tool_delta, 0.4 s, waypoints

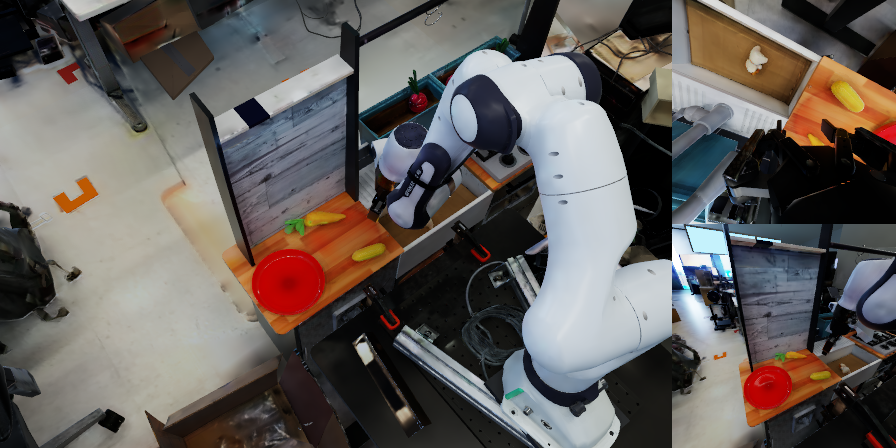R 108 1222 801, -13 98 15, -49 7 -87, 70. Camera 1414, 0 85 52, 100 0 0

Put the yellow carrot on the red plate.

R418567495514489431501
